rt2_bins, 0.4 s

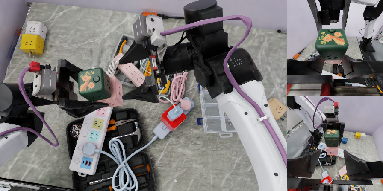R 338 66 328, -27 94 -19, 96 27 -5, 83. L 316 125 267, 23 -97 11, -97 -23 1, 60. Camera 157 -3 787, 30 5 -95, 15 -99 0

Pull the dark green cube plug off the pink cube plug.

0 118 158 118 128 127 124 14 128 128 128 128 128 128 128
